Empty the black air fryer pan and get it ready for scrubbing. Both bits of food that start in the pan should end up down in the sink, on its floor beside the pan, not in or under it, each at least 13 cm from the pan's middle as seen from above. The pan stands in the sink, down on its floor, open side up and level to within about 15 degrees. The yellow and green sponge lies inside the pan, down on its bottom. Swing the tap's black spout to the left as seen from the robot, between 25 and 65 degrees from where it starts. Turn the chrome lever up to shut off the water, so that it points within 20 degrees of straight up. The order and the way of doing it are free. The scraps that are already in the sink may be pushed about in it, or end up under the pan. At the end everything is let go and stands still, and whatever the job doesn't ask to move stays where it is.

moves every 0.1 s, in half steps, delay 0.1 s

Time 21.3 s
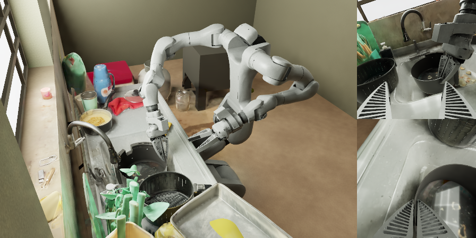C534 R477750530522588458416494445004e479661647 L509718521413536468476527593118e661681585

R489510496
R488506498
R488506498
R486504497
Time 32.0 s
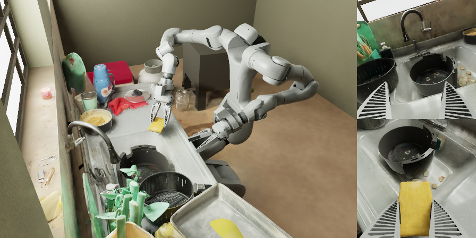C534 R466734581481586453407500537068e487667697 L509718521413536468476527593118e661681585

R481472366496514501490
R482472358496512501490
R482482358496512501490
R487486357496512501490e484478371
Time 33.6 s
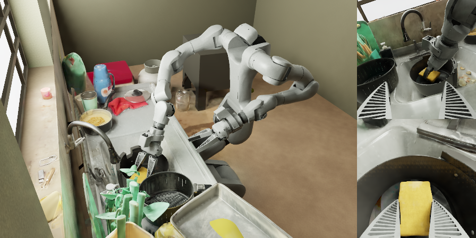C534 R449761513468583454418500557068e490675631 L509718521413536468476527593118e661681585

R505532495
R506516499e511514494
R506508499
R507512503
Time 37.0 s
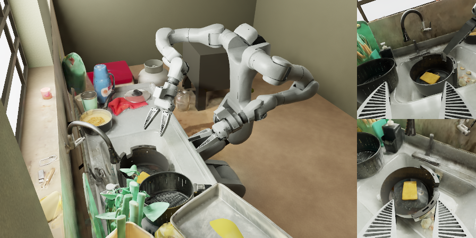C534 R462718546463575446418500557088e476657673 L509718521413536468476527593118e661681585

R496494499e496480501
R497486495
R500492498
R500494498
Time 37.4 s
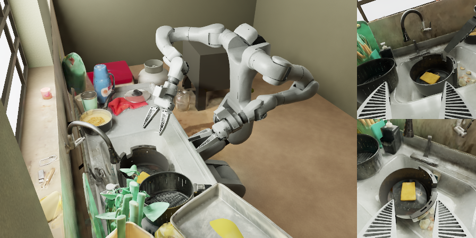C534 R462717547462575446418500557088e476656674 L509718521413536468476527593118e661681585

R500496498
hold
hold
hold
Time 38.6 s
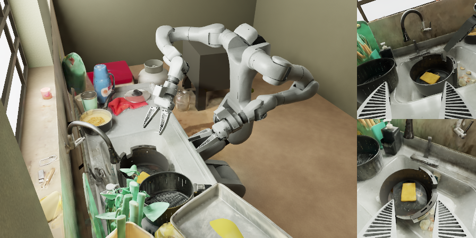C534 R462716546462574445418500557088e476655674 L509718521413536468476527593118e661681585

hold
hold
hold
hold
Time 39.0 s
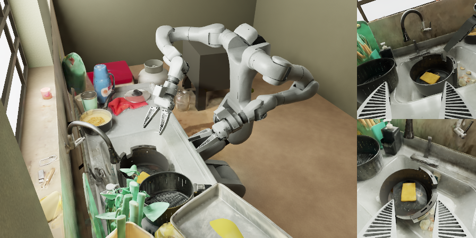C534 R462716546462574445418500557088e476655674 L509718521413536468476527593118e661681585

done
